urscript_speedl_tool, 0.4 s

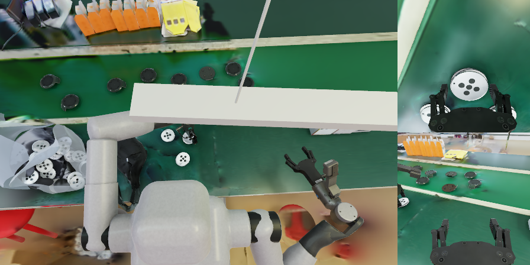R 384 896 247, -38 25 89, 92 1 39, 72. L -41 1085 387, 0 100 0, 58 1 -82, 72. Camera 1111, 0 94 35, 100 0 0

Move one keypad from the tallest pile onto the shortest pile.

speedl(in_tool([0.000, 0.000, 0.000, 0.00, 0.00, 0.00]), a=5) # right
rq_move(0) # right
speedl(in_tool([-0.001, 0.001, 0.000, 0.00, 0.00, 0.00]), a=5) # left
rq_move(51) # left
